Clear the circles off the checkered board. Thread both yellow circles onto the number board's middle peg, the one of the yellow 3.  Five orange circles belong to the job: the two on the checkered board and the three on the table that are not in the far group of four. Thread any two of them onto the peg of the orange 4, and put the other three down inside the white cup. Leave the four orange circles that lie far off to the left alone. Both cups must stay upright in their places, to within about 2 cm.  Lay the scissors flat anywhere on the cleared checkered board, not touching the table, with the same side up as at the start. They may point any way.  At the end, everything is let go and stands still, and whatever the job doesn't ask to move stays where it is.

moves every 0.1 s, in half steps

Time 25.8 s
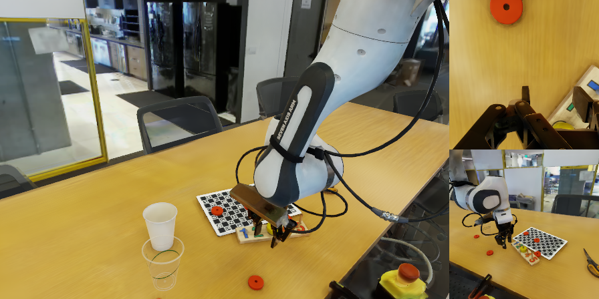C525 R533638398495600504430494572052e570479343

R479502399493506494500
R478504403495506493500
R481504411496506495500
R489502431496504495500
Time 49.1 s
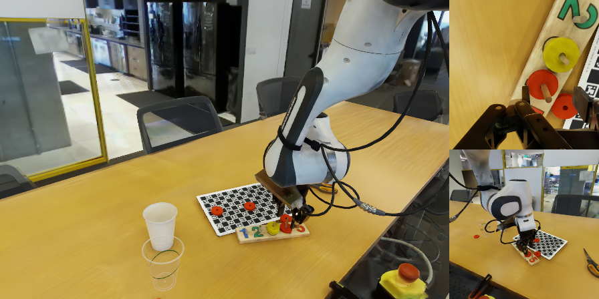C525 R553639423497599511444489582052e572483354

R474404510497494499500
R461414521
R449446534496496500500
R442478545495496498500
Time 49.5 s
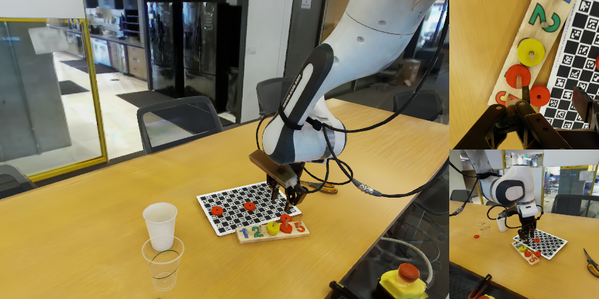C525 R547628428495599510443489581052e574480348

R442508556494496496500
R441530563494498496500
R439546564493498494500
R439556564493498494500
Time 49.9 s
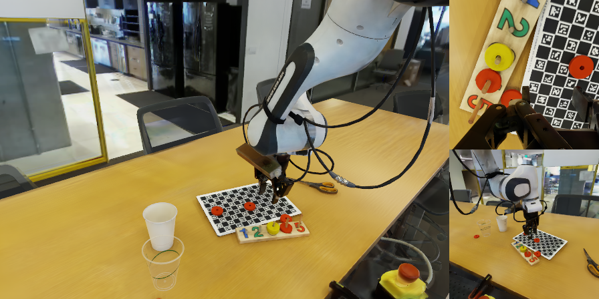C525 R539629436496600509441491581052e570484352

R444558560494500496500
R450554553
R458546546
R469534535
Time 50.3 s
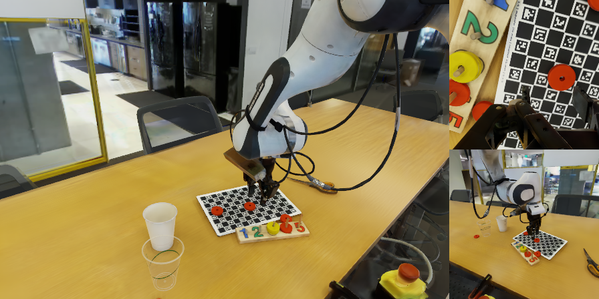C525 R532636444497600508441492581052e563491359

R478530526
R483526517
R487524511
R488524507496498500500
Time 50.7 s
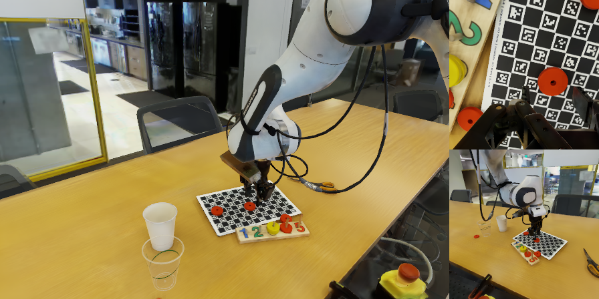C525 R530639447498600508442492581052e561495362

R489522506
R489522504
R489522506
R491518504
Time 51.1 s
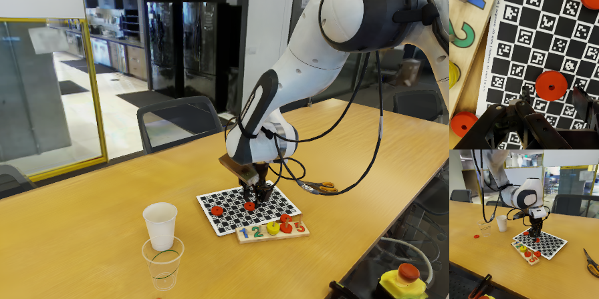C525 R530642448498600507441493581052e560497364

R493512503
R494506500
R494502500
R495502498
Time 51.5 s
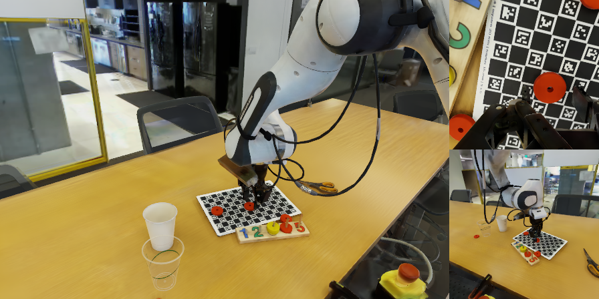C525 R529643448498600507442493581052e559498365

R495502498
hold
hold
hold
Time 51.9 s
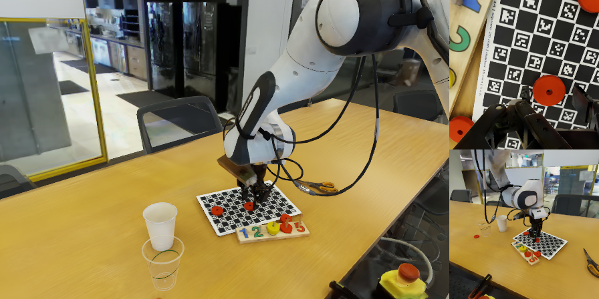C525 R528643448498600506441494581052e559498365

hold
hold
hold
hold
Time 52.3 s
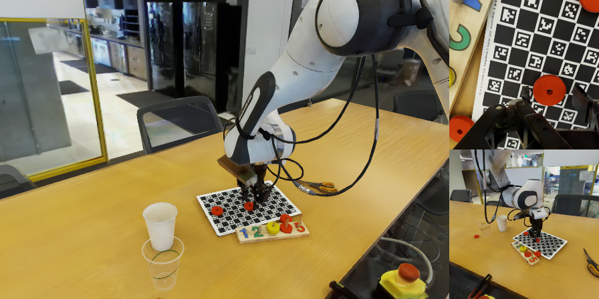C525 R529643448498600506441494580052e559499365

hold
R500508500
R501518502
R501518502
R500516504
R500510506
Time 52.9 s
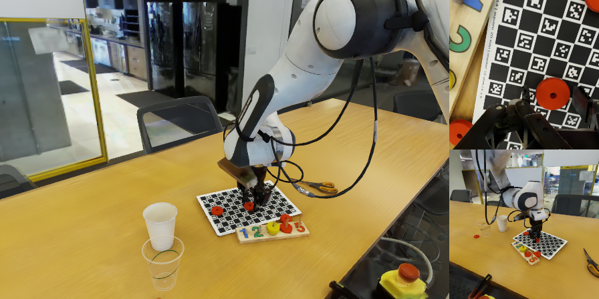C525 R529646448498600505441495580052e559500366

R498504507
R498502505
R498500505
R499502503
hold
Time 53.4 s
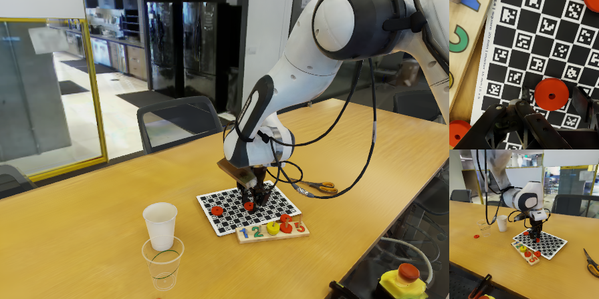C525 R529646448498600505441495580052e559500366

R499502503503500501460
R499502503503500501460
R501502502503500501460
R502500499502500499461
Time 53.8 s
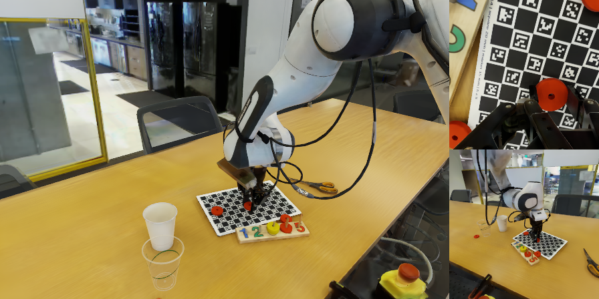C525 R528646449497600506441493580037e558500366

R502500499500500500463
R503500497500500500463
R504478494500500500463
R507454491
R519432478
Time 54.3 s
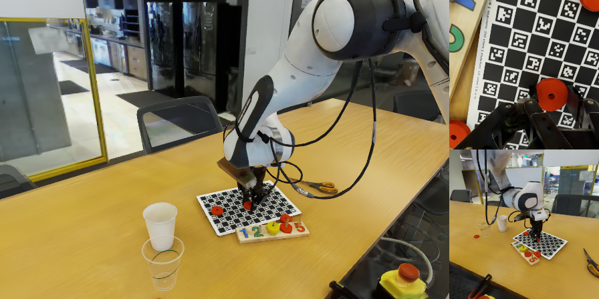C525 R528645449497600507441493580037e559499366

R531414463502502499490
R546410442
R557414425
R565426413
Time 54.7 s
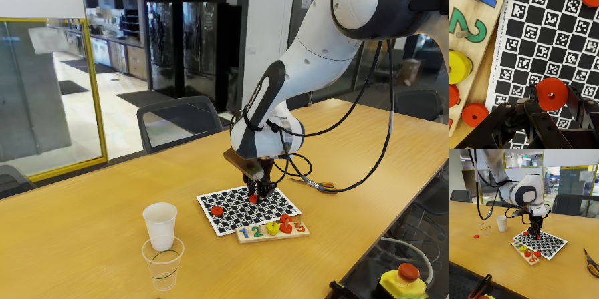C525 R533636445496600508442492581037e563492360

R572436407
R572446408501498497490
R572454407
R569462410502500499490
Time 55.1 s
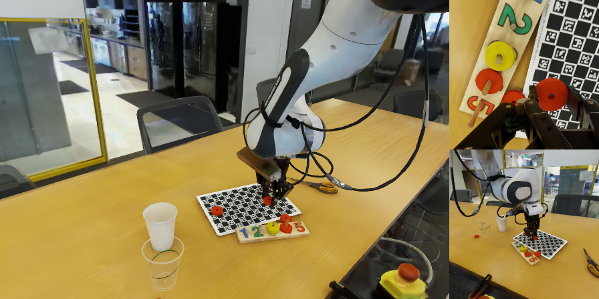C525 R543631435497600508443492581037e569484353

R562466416
R548470430
R540482442
R531490452
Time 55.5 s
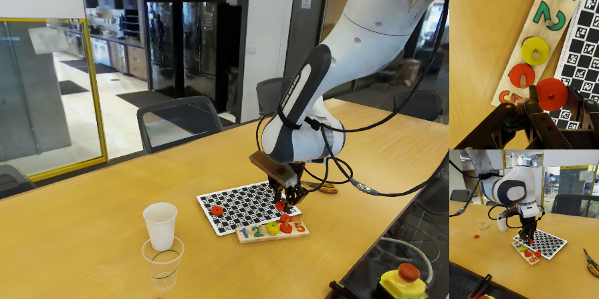C525 R550630426497600508443492582037e574480348

R527498460
R524500467
R522498473502498499490
R516494481
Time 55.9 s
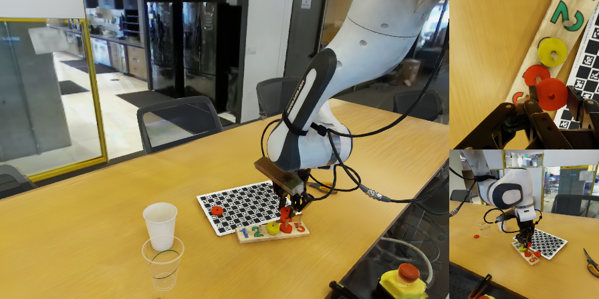C525 R552632423497600508443492581037e575479347

R512496487
R509498490
R506502493
R506508493
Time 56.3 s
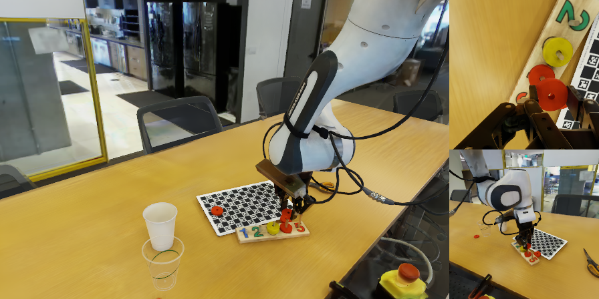C525 R553632421498600509442491581037e575479347

R505506496
R503506497
R503502497
R501502497
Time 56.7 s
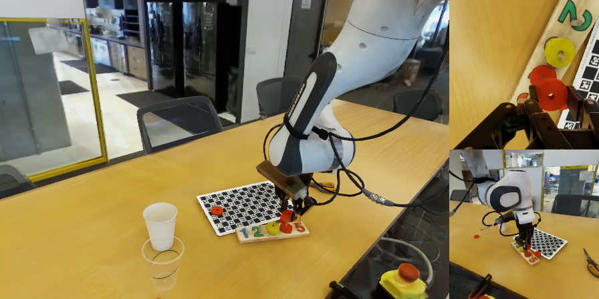C525 R553633421497600509442491581037e575479348

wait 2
R502502499
R502504499
R502508499
R500510500
R500514500
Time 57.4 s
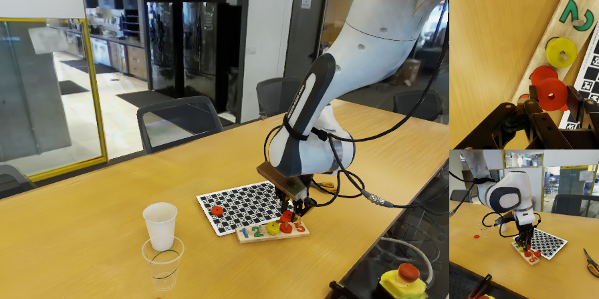C525 R554634421497600509442491581037e574480348

R498516501
R499512503
R499508503
R499504503
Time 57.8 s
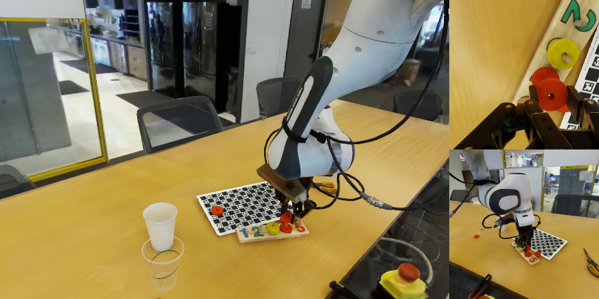C525 R554635421497600509442491581037e574480349

R499504503
R499504503
R499504503
R499504503
R499504503
R498504501
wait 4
R499492498
R501480497
R500470500492500501490
R501458502485500501490
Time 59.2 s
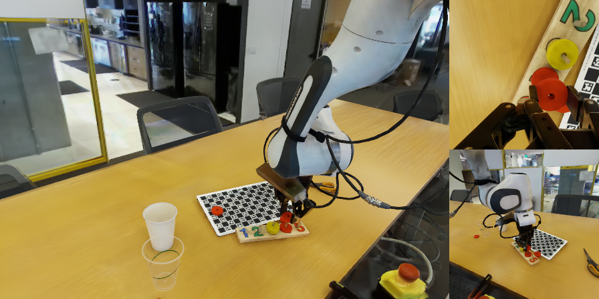C525 R553635421497600508442492581037e574481349

R501458504487500501490
R505460502492500501490
R507472497
R508482493
